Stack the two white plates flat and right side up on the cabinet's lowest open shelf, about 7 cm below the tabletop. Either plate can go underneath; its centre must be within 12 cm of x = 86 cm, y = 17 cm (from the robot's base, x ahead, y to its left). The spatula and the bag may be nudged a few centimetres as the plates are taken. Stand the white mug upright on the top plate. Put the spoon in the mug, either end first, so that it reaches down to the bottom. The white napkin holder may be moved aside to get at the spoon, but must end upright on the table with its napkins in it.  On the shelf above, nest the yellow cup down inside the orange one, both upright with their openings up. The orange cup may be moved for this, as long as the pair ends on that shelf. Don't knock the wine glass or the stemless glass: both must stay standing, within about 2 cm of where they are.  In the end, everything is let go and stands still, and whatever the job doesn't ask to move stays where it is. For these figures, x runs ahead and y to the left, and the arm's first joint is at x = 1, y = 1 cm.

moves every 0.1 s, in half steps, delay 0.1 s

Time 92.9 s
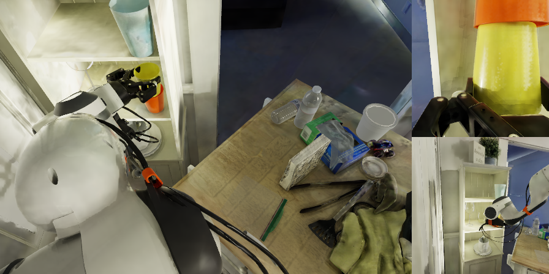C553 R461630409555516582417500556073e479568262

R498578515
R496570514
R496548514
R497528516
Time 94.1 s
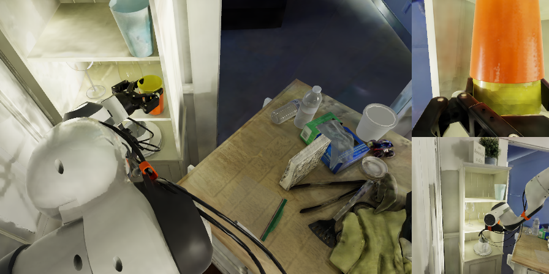C553 R461642409555518581417500556073e477572266

R499500509
R499498504
hold
hold
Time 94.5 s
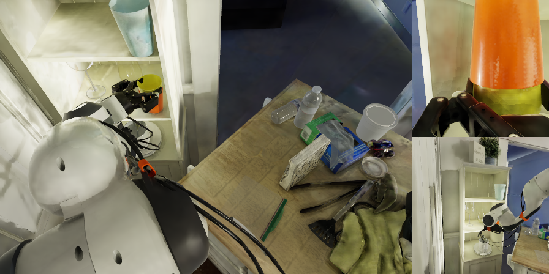C553 R460643411556517581418499557073e477574268

R503498497
R503500497
R503500495
R501500496
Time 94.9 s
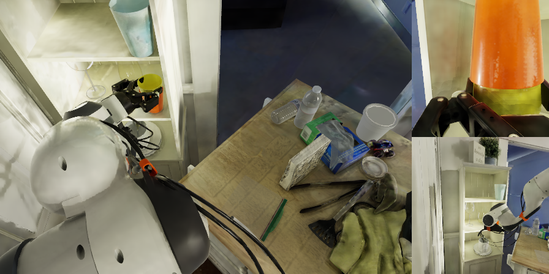C553 R461643411556517581418499557073e477574268

R501500496
R501500496500500500516
R501500496500500500516
R501500496500500500516
R501500496500500500507
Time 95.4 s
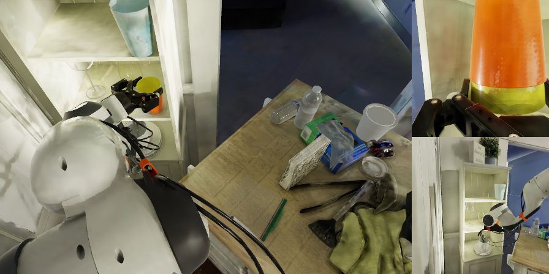C553 R461643411556517581418499557085e477574268

R501500496
R501500496
R501500496
R501498496
R501498497
R501498497
R501496497
R494494487
R486494477
R475492462
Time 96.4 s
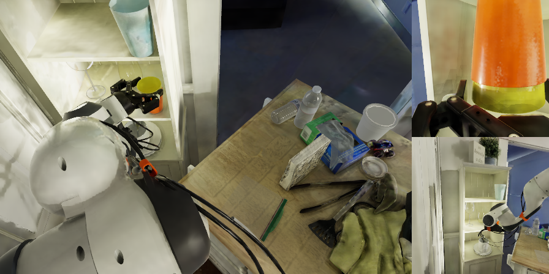C553 R460643410556517581418499557089e477573267

R465492450
R456490434
R451490423
R457492423
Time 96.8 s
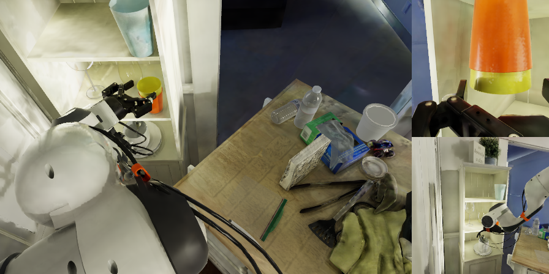C553 R455641404555516582417500556089e476571264

R463496428
R472498438
R479500448497504503500
R484502457497504503500
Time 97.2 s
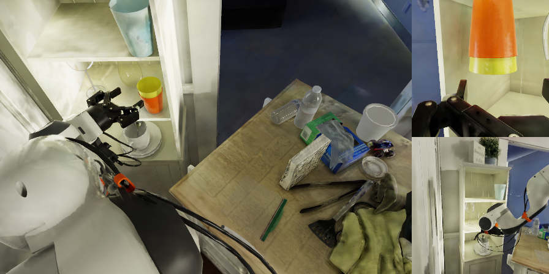C553 R448639394555515582417500556089e475568259

R489502464497504503500
R492504473497504503500
R493504477497504505500
R493504479497504505500
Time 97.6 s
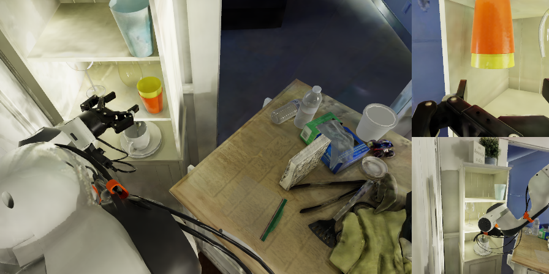C553 R446639390555516582417500555089e475567257

R493504479497504505500
R491504478497504503500
R491504478497504503500
R495504483497504503500
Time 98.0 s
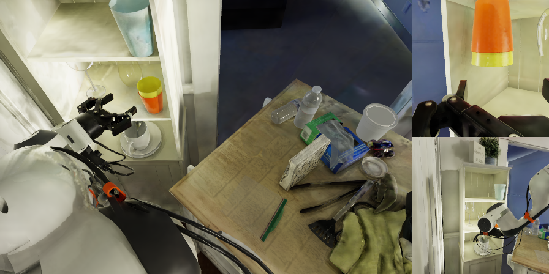C553 R444638388555516582417500555089e476566255

R498506488497504503500
R500506492497504503500
R503506495497506503500
R501506496497506505500
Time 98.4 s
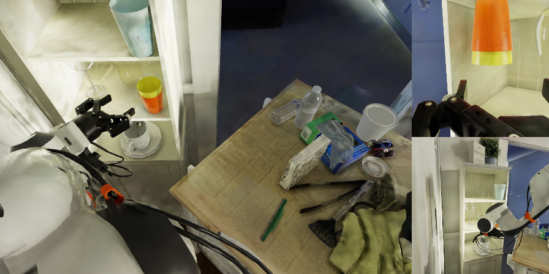C553 R444638386555516582417500556089e475566255

R499504496
hold
R497500503
R500498506
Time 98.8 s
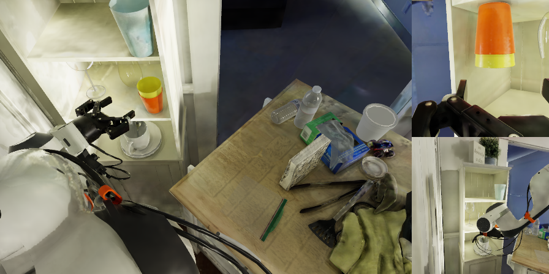C553 R444639385556518581418499557089e475566255

R500498506
R500500506
R497502505
R497504503
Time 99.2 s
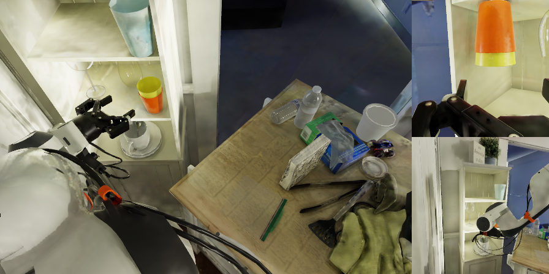C553 R444638385557518581418499558089e475566254

R497506503
R497506503
R499506503
R499504503
R499504503
R499502503
hold
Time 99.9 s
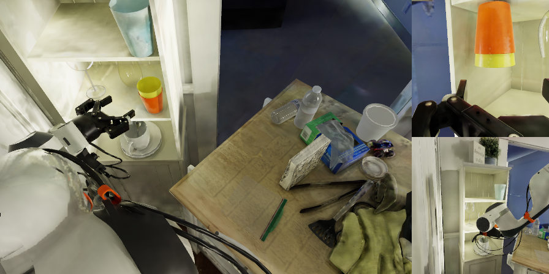C553 R444639386557518581418499558089e475566255

hold
hold
hold
hold
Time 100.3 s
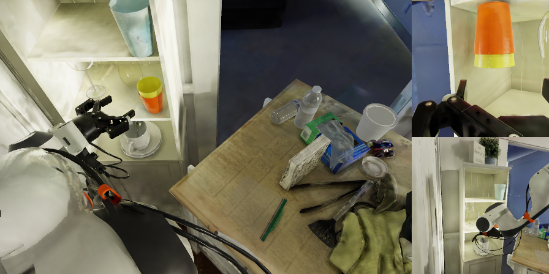C553 R444639386557518581418499558089e475566255

hold
hold
hold
hold
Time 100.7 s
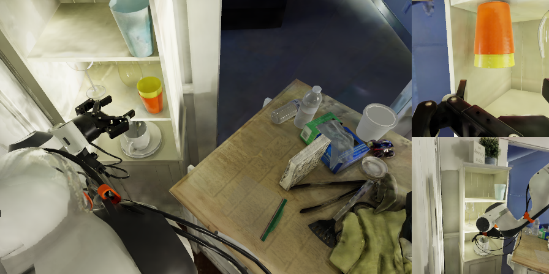C553 R444639386557518581418499558089e475566255

hold
hold
hold
hold
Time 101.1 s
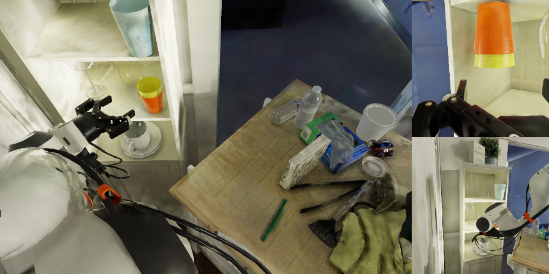C553 R444639386557518581418499558089e475566255

done
